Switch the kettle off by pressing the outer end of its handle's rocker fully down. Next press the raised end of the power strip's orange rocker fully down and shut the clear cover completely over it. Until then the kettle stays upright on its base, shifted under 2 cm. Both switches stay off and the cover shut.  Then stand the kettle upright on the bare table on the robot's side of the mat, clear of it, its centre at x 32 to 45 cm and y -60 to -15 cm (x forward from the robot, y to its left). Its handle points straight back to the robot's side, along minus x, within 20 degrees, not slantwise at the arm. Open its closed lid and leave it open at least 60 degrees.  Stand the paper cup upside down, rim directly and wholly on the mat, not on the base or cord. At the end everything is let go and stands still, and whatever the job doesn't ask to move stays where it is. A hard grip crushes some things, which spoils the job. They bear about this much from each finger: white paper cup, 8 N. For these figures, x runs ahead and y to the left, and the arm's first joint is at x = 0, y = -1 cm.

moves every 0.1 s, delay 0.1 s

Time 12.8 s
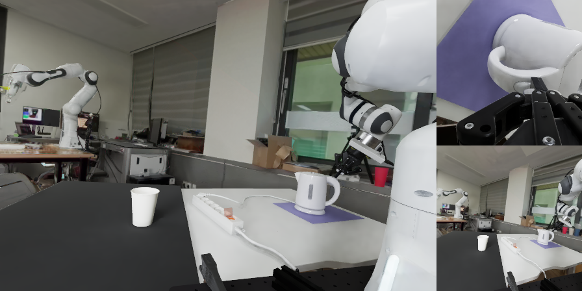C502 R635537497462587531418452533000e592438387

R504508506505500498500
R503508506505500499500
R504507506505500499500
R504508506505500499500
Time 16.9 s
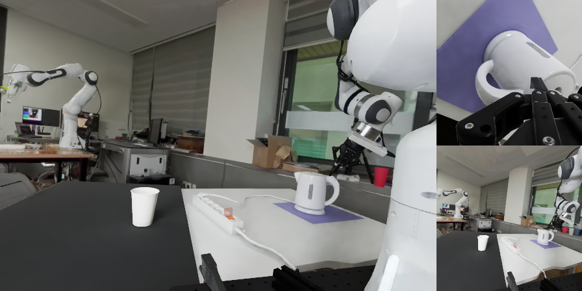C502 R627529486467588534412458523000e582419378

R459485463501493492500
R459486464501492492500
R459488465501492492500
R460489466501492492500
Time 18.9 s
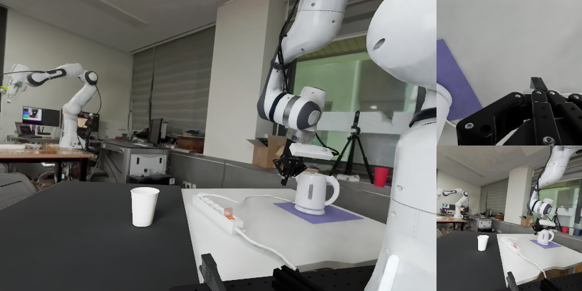C502 R561543454492595531401496484000e555401358

R462503483503494495500
R462505483503495495500
R462507484503496494500
R462509485503496494500
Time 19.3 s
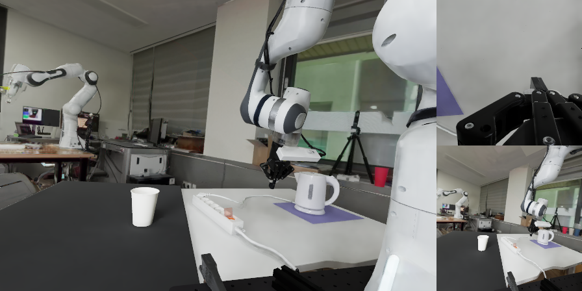C502 R549546448495595532403503476000e550401357

R461510486503496494500
R462511486503496494500
R463511487502495494500
R464511488502495493500
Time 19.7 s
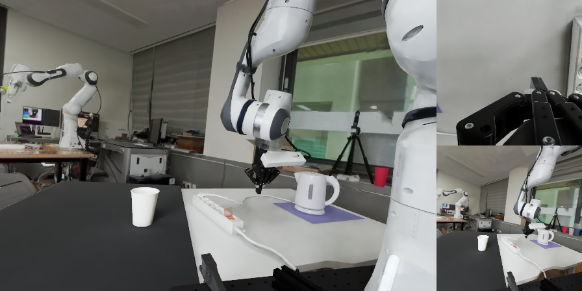C502 R536550442499594534405510469000e541404356

R476506495502497495500
R478505496503498496500
R480504498503499497500
R481503499502499497500
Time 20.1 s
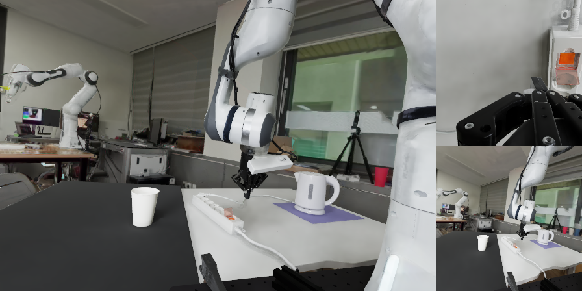C502 R526554437503594535408517464000e531407354

R485501502
R485500503502500498500
R486501504501500499500
R486500505501500499500
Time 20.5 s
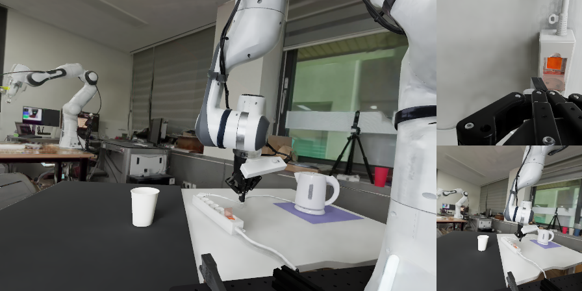C502 R522556434506593536410521461000e525409351

R487500506
R487500506501500500500
R487500505
R488500505
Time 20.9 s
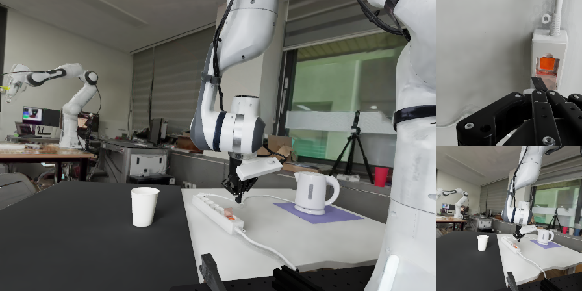C502 R519557433507593537412523459000e521411349

R488500506501501500500
R490498507
R492498507
R494498507
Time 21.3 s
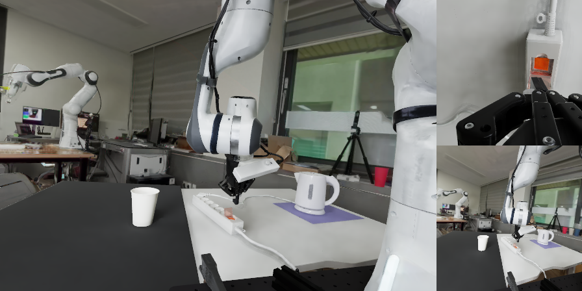C502 R517558433508592538413525458000e519412347

R495497508500502502500
R496496509500503502500
R496495509500503503500
R496497507
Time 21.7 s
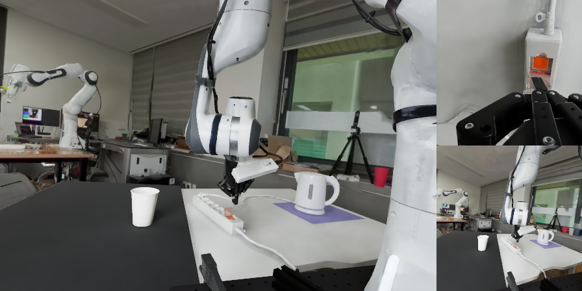C502 R517558434508592539412525459000e518412347

R496499503
R498501500
hold
hold
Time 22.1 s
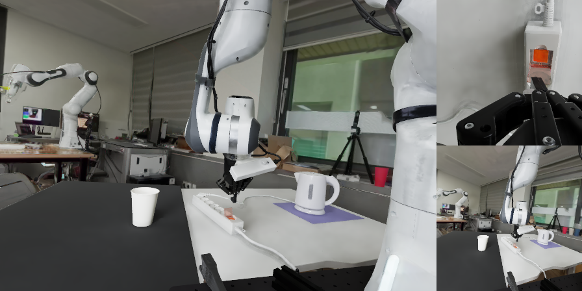C502 R516557435507592539411524461000e518412347

hold
hold
hold
R498499498
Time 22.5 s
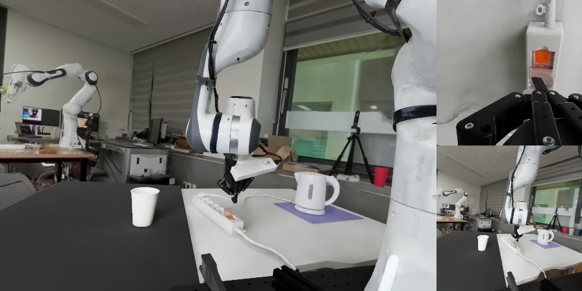C502 R516557435507592538411523461000e519412347

R498499498
R498499499
hold
hold
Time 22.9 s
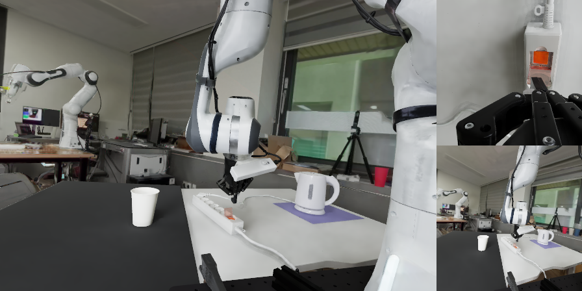C502 R516558435507592538411523461000e519412347

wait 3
R499509498499499499500
R498519497
R498526499
R500529503
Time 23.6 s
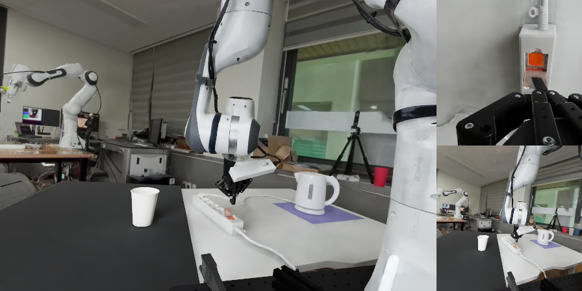C502 R514559433506593536411521460000e519412349

R504524507502499498500
R505523509503499497500
R504522508503499497500
R503518508503499497500
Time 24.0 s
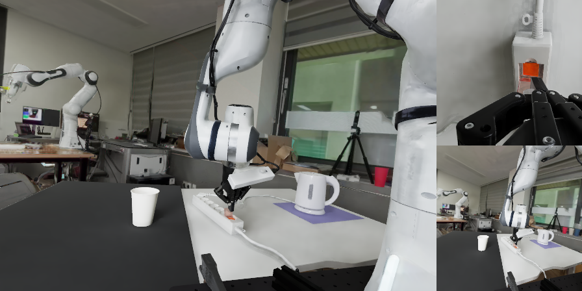C502 R514565433505594535411520460000e520415354

R503517507503499497500
R503516506503499497500
R503515505503499497500
R504515505503500497500
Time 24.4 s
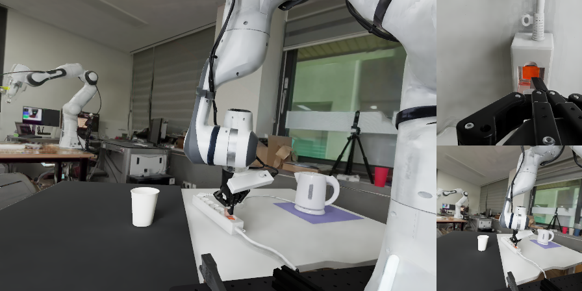C502 R514567434505594535411520459000e520417357

R504515505503500498500
R504514505503500498500
R504514505503500498500
R505514505503500497500
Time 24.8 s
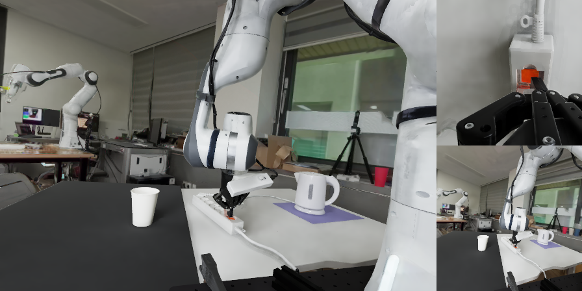C502 R514569434505594535411520459000e521419359

R504513504503500497500
R504511503503500497500
R503510503503500498500
R503509503503500498500
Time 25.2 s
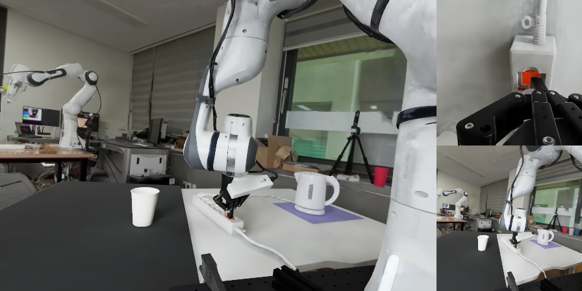C502 R514571434505593535411520459000e520420360

R504508503502500498500
R505508503502501498500
R504508503502501498500
R503507502
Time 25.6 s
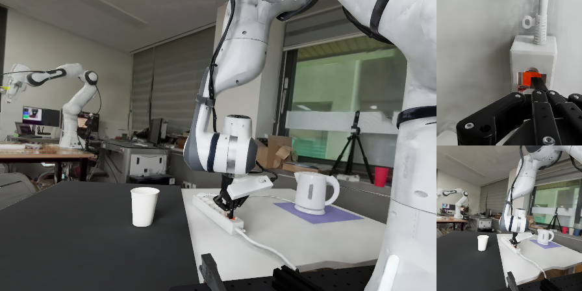C502 R514571435505593536411521459000e520420361

R502506501
R501505499
R501505499
R501505499
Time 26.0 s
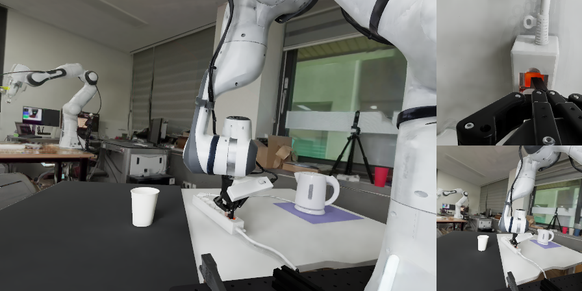C502 R515572435506592538411522459000e520421361

R502498498
R502492497
R503484496498500500500
R503477495497499501500
R502470493494498505500
R500464492492497507500
